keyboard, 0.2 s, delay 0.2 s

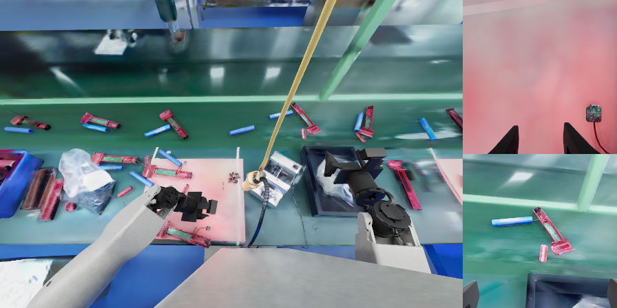R 353 457 237, 4 30 95, 99 -11 -1, 89. L -100 665 96, 49 87 -6, -12 0 -99, 31. Base. Head 0 62. Camera 748, 0 89 46, 100 0 0

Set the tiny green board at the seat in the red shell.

L> f13 s15 i1
